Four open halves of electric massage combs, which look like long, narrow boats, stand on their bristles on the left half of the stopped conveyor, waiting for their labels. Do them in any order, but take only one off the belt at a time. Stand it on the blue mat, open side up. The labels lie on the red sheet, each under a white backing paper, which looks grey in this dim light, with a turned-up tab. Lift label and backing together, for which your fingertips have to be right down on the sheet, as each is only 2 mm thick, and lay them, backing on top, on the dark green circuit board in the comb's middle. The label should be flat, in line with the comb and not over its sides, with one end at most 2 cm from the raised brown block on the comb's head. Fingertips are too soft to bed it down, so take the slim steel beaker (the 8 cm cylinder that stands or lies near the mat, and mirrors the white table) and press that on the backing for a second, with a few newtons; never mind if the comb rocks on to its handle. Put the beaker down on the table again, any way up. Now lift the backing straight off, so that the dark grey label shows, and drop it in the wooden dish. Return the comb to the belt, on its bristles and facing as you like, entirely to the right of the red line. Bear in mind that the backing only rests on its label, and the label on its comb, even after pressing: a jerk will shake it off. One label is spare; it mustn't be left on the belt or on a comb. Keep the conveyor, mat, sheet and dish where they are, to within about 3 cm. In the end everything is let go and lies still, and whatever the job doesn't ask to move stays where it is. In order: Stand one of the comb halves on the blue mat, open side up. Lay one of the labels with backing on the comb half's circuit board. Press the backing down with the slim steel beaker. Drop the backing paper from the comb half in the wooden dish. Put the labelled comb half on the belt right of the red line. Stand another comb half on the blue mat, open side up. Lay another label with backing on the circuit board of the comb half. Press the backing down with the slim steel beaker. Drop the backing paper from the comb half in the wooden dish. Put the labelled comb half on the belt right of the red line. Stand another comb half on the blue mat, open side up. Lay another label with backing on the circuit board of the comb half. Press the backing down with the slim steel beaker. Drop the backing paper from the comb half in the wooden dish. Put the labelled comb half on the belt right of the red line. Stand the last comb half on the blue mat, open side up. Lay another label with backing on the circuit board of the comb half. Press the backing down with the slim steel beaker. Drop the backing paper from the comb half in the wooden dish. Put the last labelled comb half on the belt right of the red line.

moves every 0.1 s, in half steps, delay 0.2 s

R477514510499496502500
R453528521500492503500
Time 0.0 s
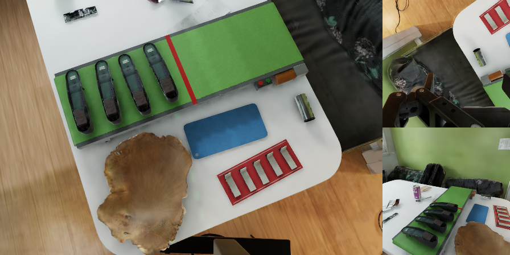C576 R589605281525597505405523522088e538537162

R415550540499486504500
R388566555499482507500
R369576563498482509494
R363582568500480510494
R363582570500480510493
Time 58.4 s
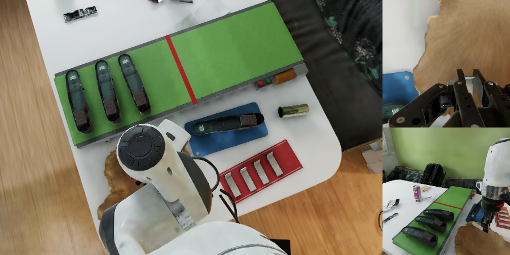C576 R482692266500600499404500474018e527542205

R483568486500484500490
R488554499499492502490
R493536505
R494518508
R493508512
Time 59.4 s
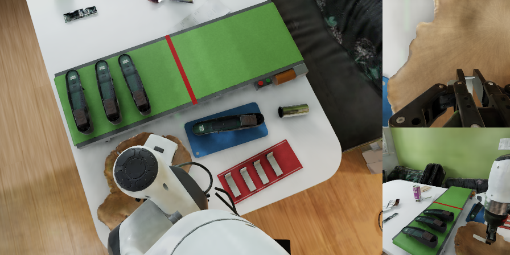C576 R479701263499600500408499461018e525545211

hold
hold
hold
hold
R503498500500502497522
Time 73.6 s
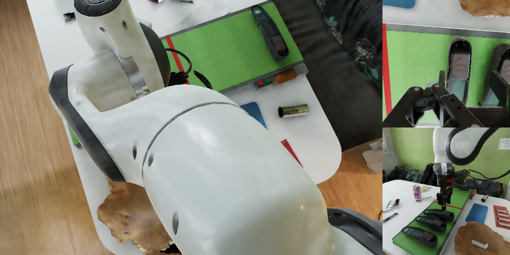C576 R466679316499600497410498457061e521557227

R505516517507502498500
R504512518507502498500
R504512518507502498500
R503512512
R501510508
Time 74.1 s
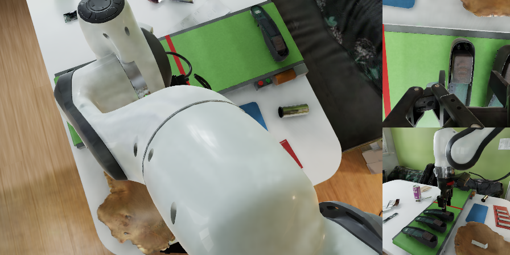C576 R467681317499600498410498457061e520558228

R499506504
hold
hold
hold
hold
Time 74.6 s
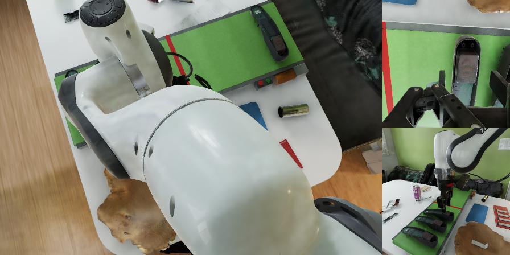C576 R467682319500600500409500458061e520559228

hold
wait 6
R500514497
R500528497
R500548497
R498564499
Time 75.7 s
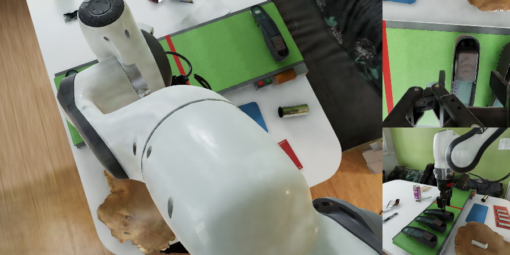C576 R467682319500600500409500458061e520559229

R498568499500502500500
R498566499
R499546502
R499526502
R498512503
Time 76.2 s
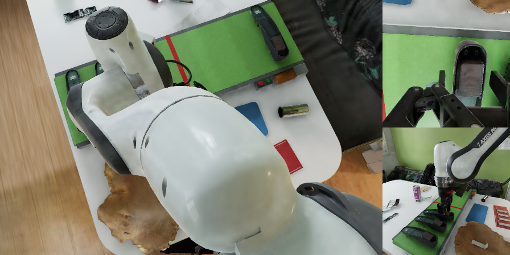C576 R467692318500600499409500458061e518563232

R498504503
R498502503502502501460
R499502504502500501460
R500502503500500500460
R500502503500500500460
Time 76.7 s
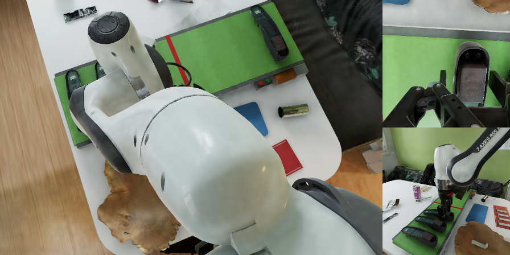C576 R467694318500600499409500459054e518564232

R500502500500500500460
R500502500500500500460
R500480500500500500460
R500458500
R502414501
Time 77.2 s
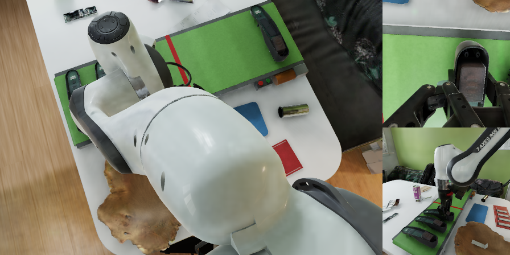C576 R467693318500600500409500459040e518563232

R505372497
R530366488498486499490
R553374478497472500490
R591418465494450501490
R621458456494434501490
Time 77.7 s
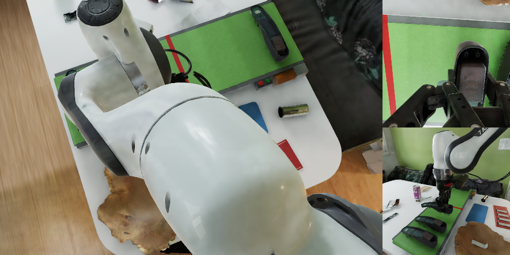C576 R468680321501600502410501457040e520559229

R640486448493424502490
R646496444493418502490
R642494446496416505490
R636492447498416506490
R633488447498414506490
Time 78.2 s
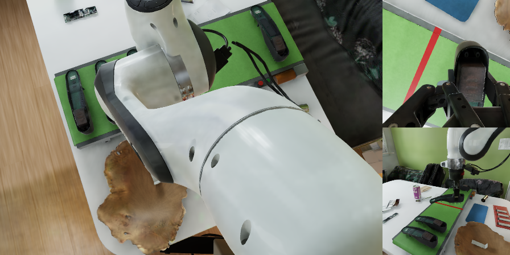C576 R491675319502600500435501424040e529552222

R630488447499414504490
R628488451501414506490
R627490452501416506490
R624494453501416506490
R620498454501416506490
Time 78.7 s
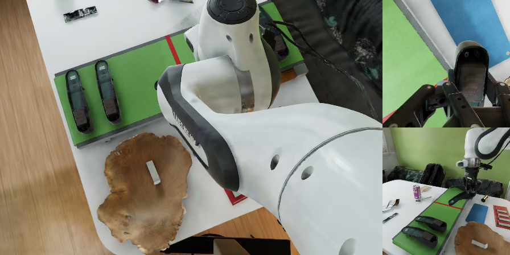C576 R518676315502600499482499402040e538547217

R598522460501430506490
R576544465501444506490
R541574474502464504490
R516598480502478504490
R501602488502488504490
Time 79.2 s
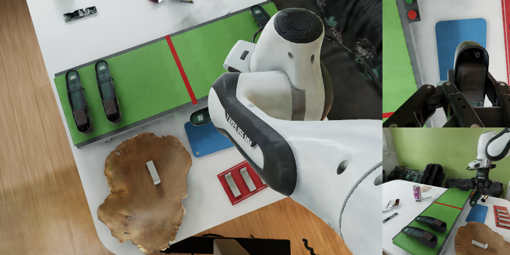C576 R540681310502600499525498403040e544546215

R496596492500492503490
R500576497500494503490
R501560498
R500540503
R499528504
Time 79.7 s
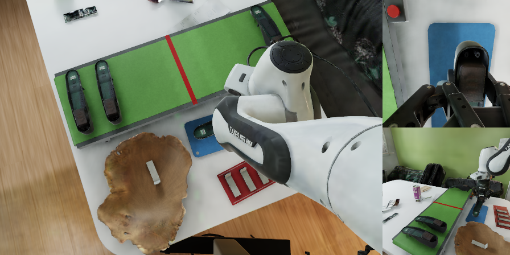C576 R541698308500600499531499405040e546552224

R499520507
R499516507
R499510507
R499504507
R498500506
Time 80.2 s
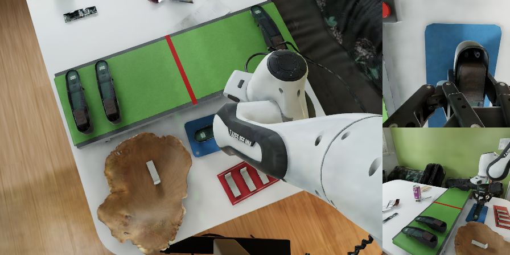C576 R541704307500600499532499405040e547555228

R498496506
R499496504
hold
hold
hold
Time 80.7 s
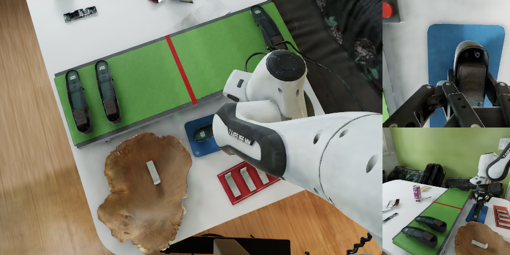C576 R541705308500600499532499405040e547555228

hold
R500498497500500500518
R500498497500500500518
R500498497500500500518
R500498497500500500512
R500478497
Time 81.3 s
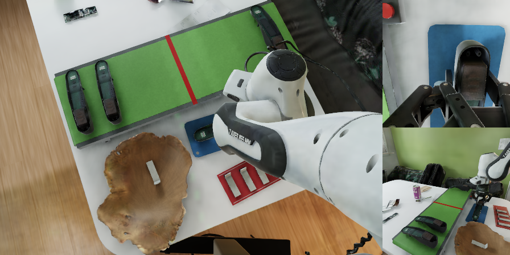C576 R541705308500600500532500405050e547555228

R500460497
R503434492
R506414482
R510422467496520505500
R513438454494540508500
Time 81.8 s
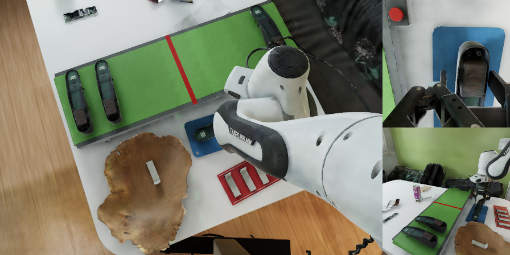C576 R542700310501600501532501405058e547554226

R521462440494560511495
R525480433494572513495
R529492428496578515493
R531496428497580513500
R534496430500582513494
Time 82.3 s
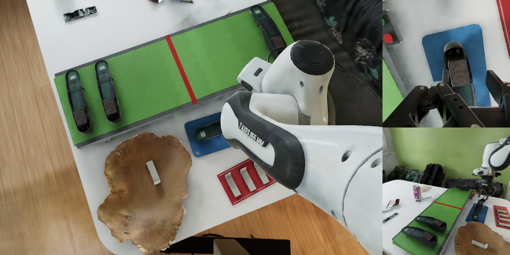C576 R545692306496600501503501400052e546548218

R533496432503582512500
R533494432506582512495
R535494433507582511500
R534496435505582509495
R532498436507582508500
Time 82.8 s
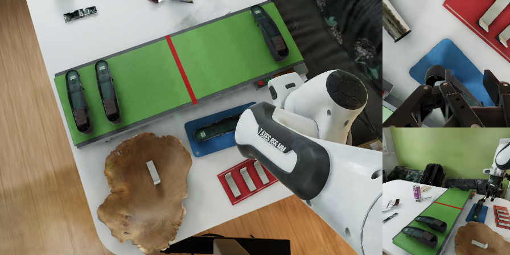C576 R552693296489599505453500412045e547545213

R530506439507580508495
R526512441508576506500
R526528441506552505500
R524544440503530502500
R523562445502512501500
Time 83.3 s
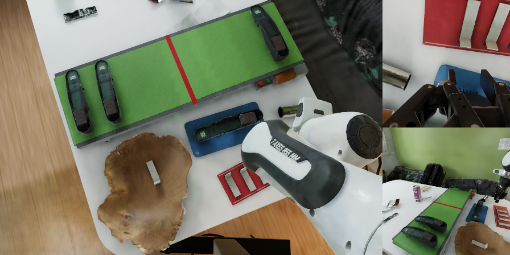C576 R558695288490598516416500445038e547543209

R523580452
R521586460
R516586467
R511562483
R504540498
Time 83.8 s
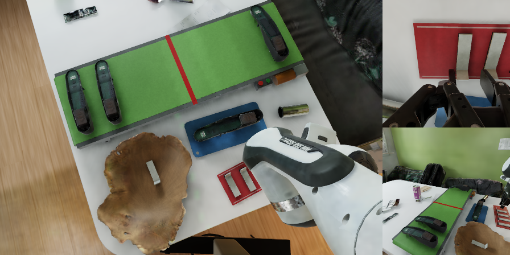C576 R562705278492598518411501454038e551546214

R499520507
R498508509
R497504508
R498504503
R499504502
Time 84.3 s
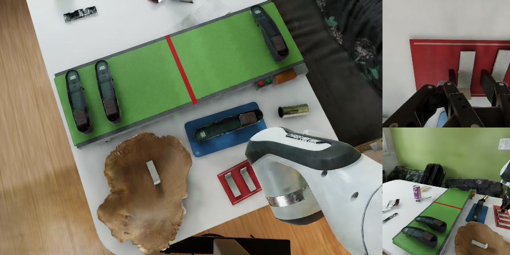C576 R563710277491598517411500454038e557550219

R503506500
R503504500
hold
hold
hold
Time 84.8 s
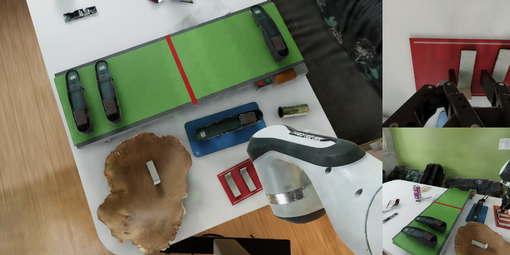C576 R563711277490598518412500453038e558551220

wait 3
R499502502500502500495
R498508503498502499495
R498510503
R498514503
R499516502
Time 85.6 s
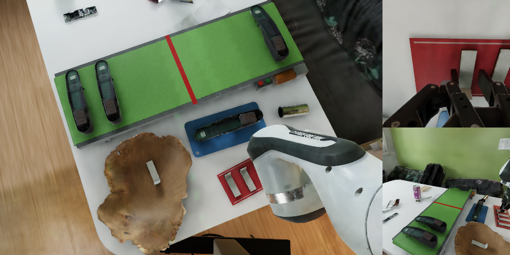C576 R563711277490598518412500453033e559551220

R500516500
R499516502
R499516502
R499514502
R500500500
